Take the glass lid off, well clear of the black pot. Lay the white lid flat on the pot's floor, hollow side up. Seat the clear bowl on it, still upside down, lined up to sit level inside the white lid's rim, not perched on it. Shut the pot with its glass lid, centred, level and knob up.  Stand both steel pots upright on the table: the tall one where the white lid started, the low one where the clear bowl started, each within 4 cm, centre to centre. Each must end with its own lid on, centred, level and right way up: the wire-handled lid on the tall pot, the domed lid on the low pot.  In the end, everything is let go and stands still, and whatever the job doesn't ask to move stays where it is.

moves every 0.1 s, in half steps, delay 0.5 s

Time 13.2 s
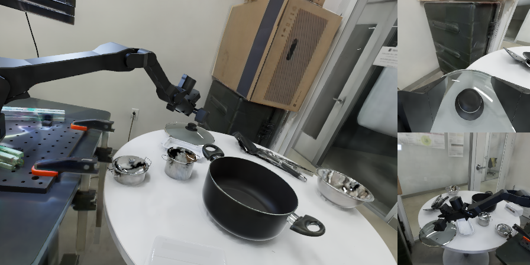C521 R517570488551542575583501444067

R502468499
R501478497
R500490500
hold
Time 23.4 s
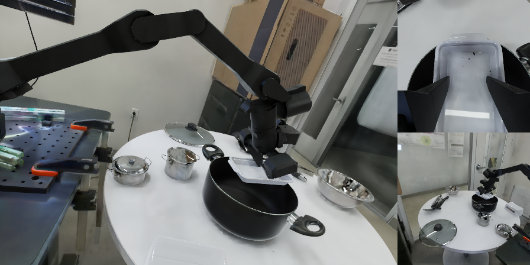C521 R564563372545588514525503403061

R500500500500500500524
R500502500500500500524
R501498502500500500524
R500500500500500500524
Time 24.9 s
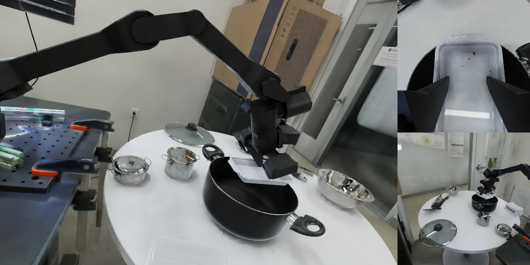C521 R564562372545588514525503403061

R500502500500500500524
R502500499500500500524
R503532501500500500524
R508598503500500500524
R505654502501502502524
R499638498501502502524
R499564498500500500524
R502508499499500498524
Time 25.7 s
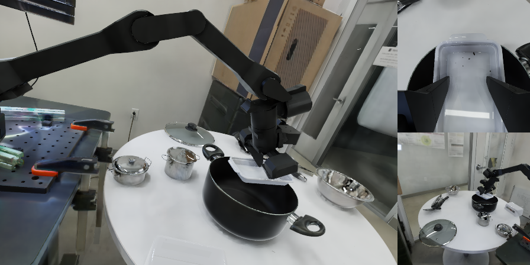C521 R564563372545588514525503403061

R503494501499500498524
R503496501500500500524
R500500500500500500524
R502498499500500500524
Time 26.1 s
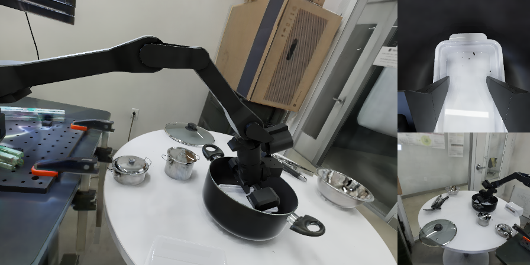C521 R564587372544589514524503403061

R500500500500500500524
R502498499500500500524
R498502501500500500524
R500500500500500500524
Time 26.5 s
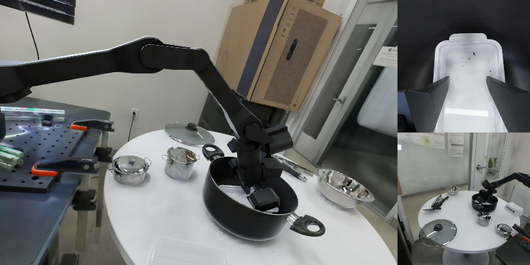C521 R564587372545588514525503403061

R499502498500500500524
R501502502500500500524
R498510501500500500524
R502508499500500500524
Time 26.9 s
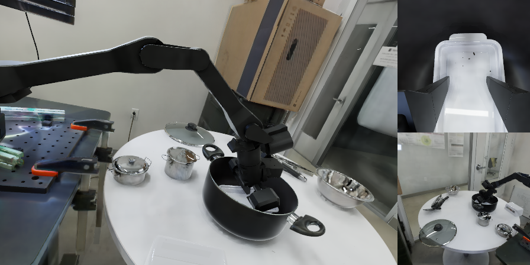C521 R564587372545588514525503403061

R502510499500500500524
R502508499500500500524
R500508500500500500524
R501506497500500500524
R500508500500500500524
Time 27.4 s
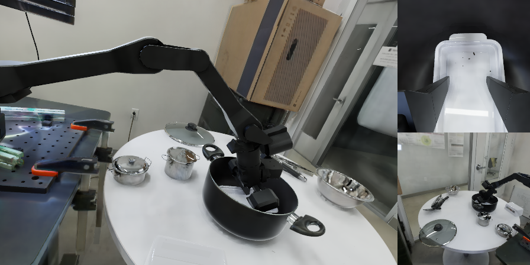C521 R564588372545588514525503403061

R502508499500500500524
R502508499500500500524
R502508499499500498524
R503506501501500497524
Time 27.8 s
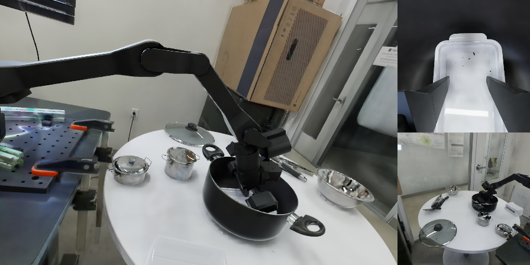C521 R564590372544589514525503403061

R499510498500502500524
R498506501500500500524
R499502498500500500524
R500500500500500500495
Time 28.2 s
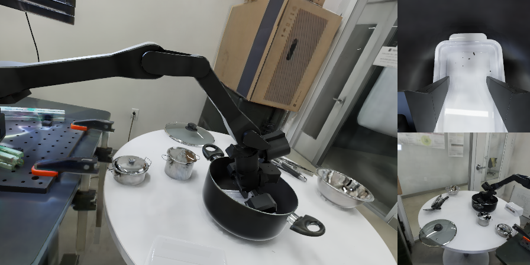C521 R564591372544589514524503403061

R502500499500500500495
R502500499500500500492
R502498499500500500492
R500500500500500500494
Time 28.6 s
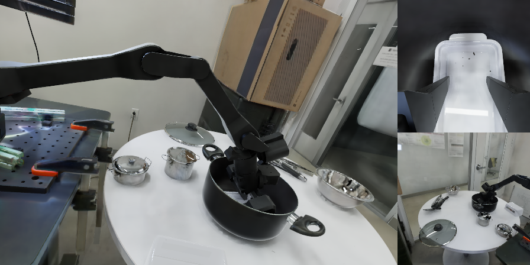C521 R564593372545588514525503403061

hold
hold
hold
hold
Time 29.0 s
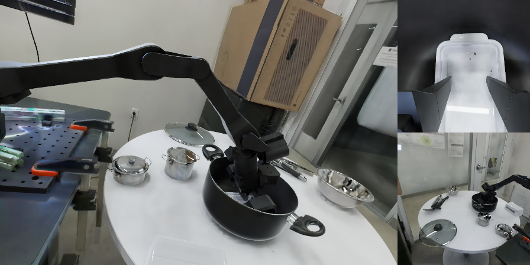C521 R564592372545588514525503403050

hold
hold
R500488500
R499476498
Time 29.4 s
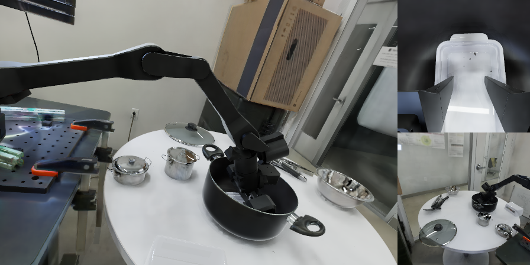C521 R564592372545588514525503403047

R500470500
R500472500
R500472500
R498472501
R498470501
R498470501
R499472498500502500539
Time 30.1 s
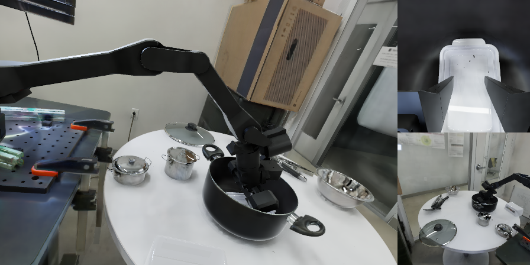C521 R564588372545588514525503403047

R499470498500502500539
R500474500502500499525
R500488500
hold
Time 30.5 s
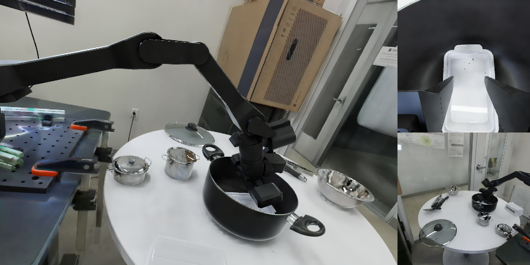C521 R564583372545588514525503403047

hold
hold
hold
R499494492
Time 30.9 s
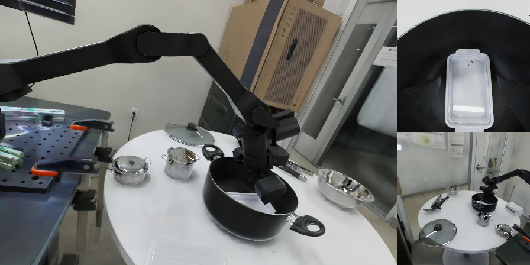C521 R564577372545588514524503403087

R495476472498502501500
R489450440499506498500
R479426414499508496500
R466414391499510496500
R450406380499512496500
R431404375499514496500
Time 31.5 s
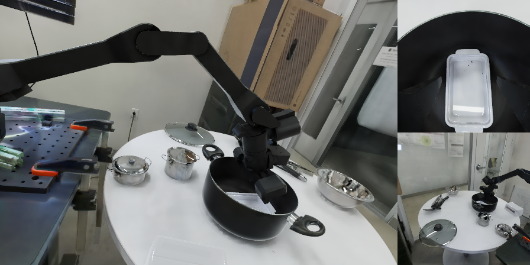C521 R564577371545588514524503403086

R415408377499514496500
R401418384497514497500
R394430396497512497500
R392444412497512497500
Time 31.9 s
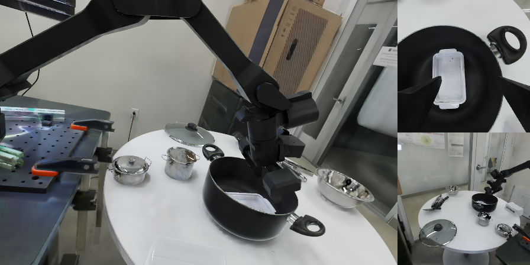C521 R559561353547587511518502402086

R399458430499510496500
R413470448499510496500
R434482464499506498500
R460490479
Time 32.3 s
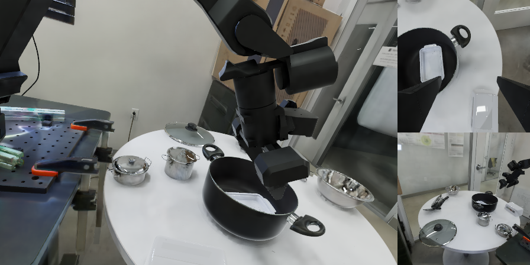C521 R542543329550586504508500400086

R484496493
hold
hold
hold
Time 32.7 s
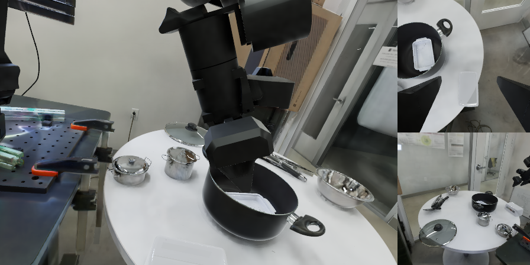C521 R523534315553585500501499400086

hold
R502510499
R509536496
R517570495
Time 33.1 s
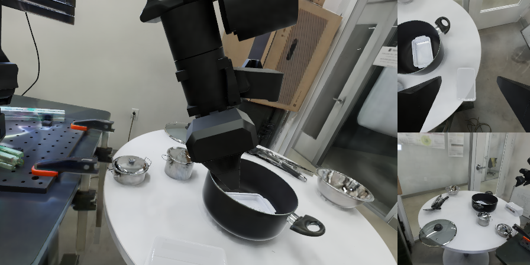C521 R520533314553585500501499400086

R519602495498502501500
R514620497
R504624500
R494618502
R488602503
R486578501
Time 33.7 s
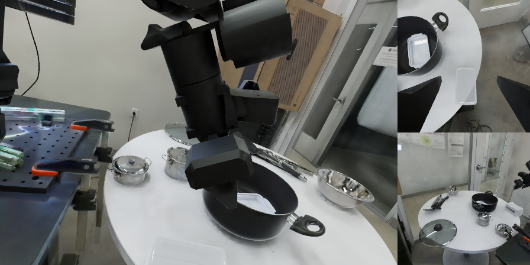C521 R522543313553585499501499400086

R488548503
R494520502
R498504501
R500500500
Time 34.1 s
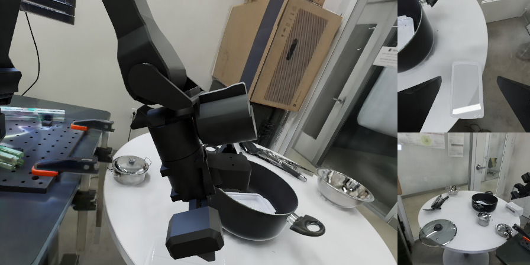C521 R522566313553585498500498400086

hold
hold
R502512499
R502524499
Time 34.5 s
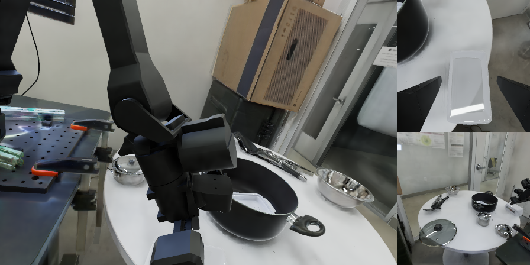C521 R520575314553585498500498400086

R500524500
R498524501
R498526501
R500530500
R500518500
R500512500
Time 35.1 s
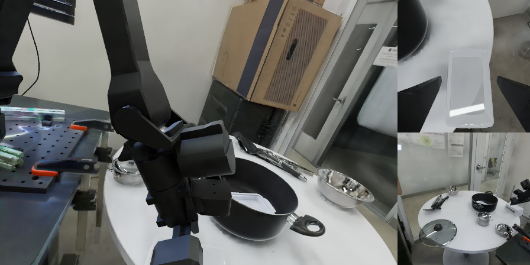C521 R520577314553585498500498400086

R501512502
R500516500
R500514500
R500508500
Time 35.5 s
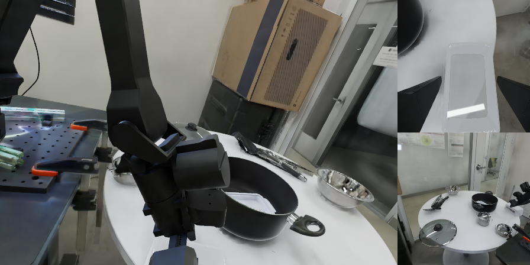C521 R520582314553585498500498400086

hold
R500500500500500500495
R500500500500500500495
R500500500500500500491
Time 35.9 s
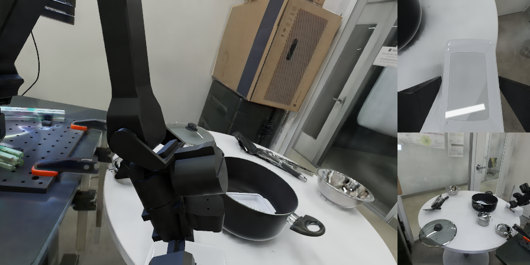C521 R520584314553585498500498400086

R500500500500500500491
R500500500500500500491
R500500500500500500491
R500500500500500500495
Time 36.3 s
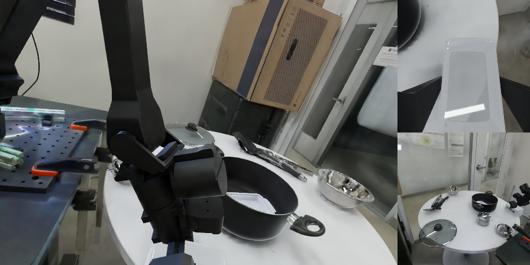C521 R520585314553585498500498400081

R498502501500500500495
R498496501500500500495
R498488501500500500505
R500478500
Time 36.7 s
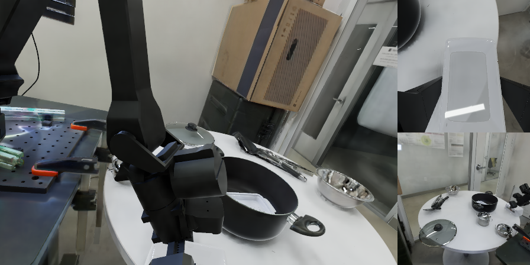C521 R520585314553585498500498400077

R502470499
R500470500
R500470500
R502472499
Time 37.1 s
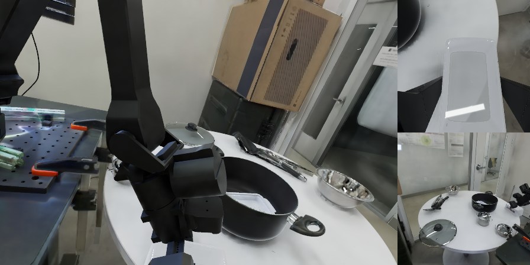C521 R519585314553585498500498400076

R502470499
R502470499
R502470499
R502466499
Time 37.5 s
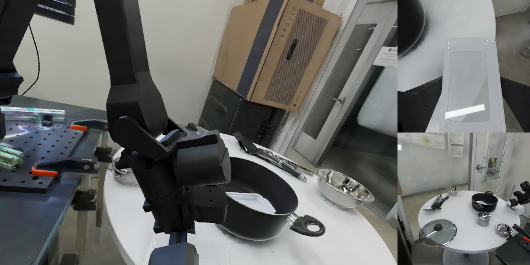C521 R519579314553585498500498400076

R503470501
R501472502
R502470499
R502468499
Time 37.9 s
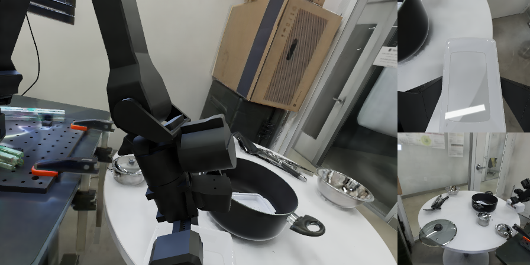C521 R519574314553585498500498400076

R502468499
R502470499
R502482499
R502494499
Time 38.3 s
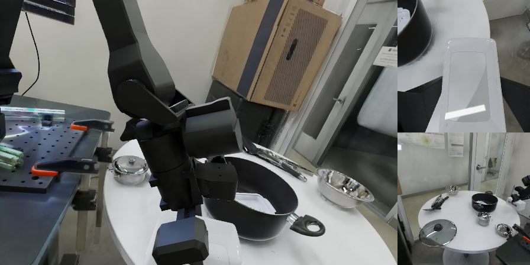C521 R519568314553585498500498400076

hold
hold
hold
hold
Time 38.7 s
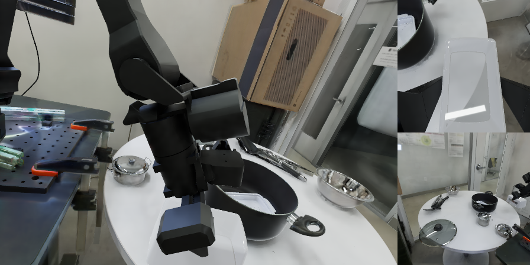C521 R519563314553585498500498400076

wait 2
R503498503
R514492507
R531486514500496500500
R546480523
R556474532500494500500
R566468541500492500500
R571464549500492500500
R572462558500492500500
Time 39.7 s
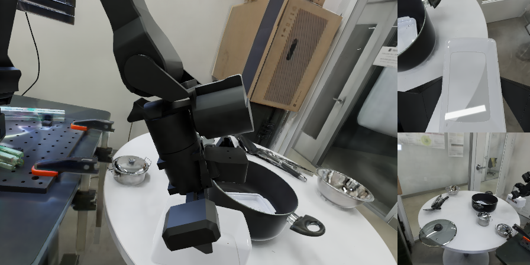C521 R522562315553585499501498400076

R572458568500490500500
R569456576500490500500
R565456582500490500500
R558456587500490500500
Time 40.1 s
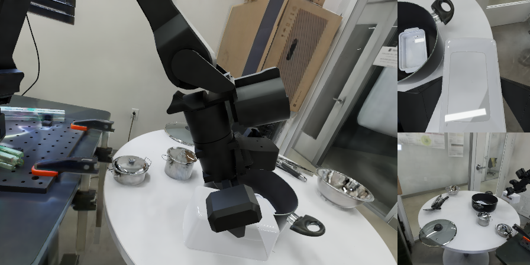C521 R533557321553585501505498400076

R548458589500490500500
R540460590500490500500
R531464589500490500500
R521466580500492500500
